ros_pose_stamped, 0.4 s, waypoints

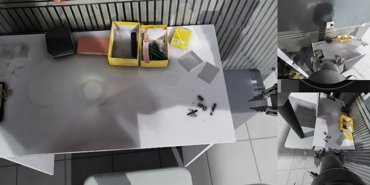R 359 -352 110, 24 41 -88, 95 7 29, 20. L 297 449 200, 75 -32 -58, -38 -93 2, 89. Camera 112 4 915, 36 -3 -93, -9 -100 0
right_pose: {position: {x: 0.3590, y: -0.3523, z: 0.1105}, orientation: {x: -0.637, y: -0.732, z: -0.239, w: 0.046}}
right_gripper: {position: 0.0200}
left_pose: {position: {x: 0.2975, y: 0.4485, z: 0.1999}, orientation: {x: 0.873, y: -0.167, z: 0.447, w: 0.097}}
left_gripper: {position: 0.0894}

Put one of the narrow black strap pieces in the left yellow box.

right_pose: {position: {x: 0.3838, y: -0.3155, z: 0.0750}, orientation: {x: -0.470, y: -0.873, z: -0.125, w: 0.024}}
right_gripper: {position: 0.0187}
